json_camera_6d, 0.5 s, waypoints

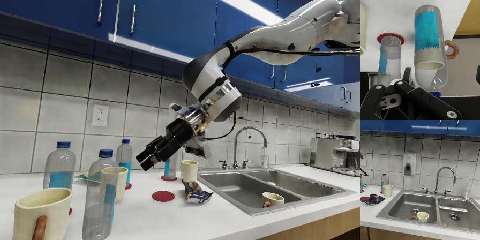R -108 118 388, -75 56 -35, 40 -4 -91, 87. Camera 271, 8 -99 6
{"arm": {"position": [-0.108, 0.118, 0.388], "rotation": [0.530, 0.825, 0.195, 0.402, -0.042, -0.915], "gripper": 0.087}}

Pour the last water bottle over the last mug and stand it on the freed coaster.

{"arm": {"position": [-0.117, 0.100, 0.394], "rotation": [0.486, 0.854, 0.187, 0.399, -0.027, -0.916], "gripper": 0.087}}
